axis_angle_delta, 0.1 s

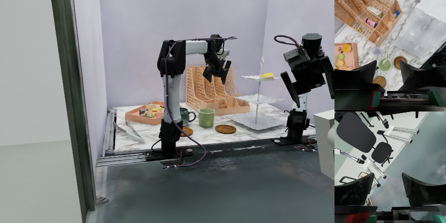R -282 -91 297, -76 56 -34, 65 61 -45, 88. L 283 -22 255, 55 -55 -63, -73 -69 -4, 72. Camera -875 492 478, 93 -19 -30, -20 -98 0

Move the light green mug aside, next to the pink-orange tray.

right position: 0.0 0.0 0.0; rotation: -0.64 0.49 0.59 0.1
left position: 2.6 4.8 -5.8; rotation: 0.55 0.53 -0.65 15.4; gripper: 7.3
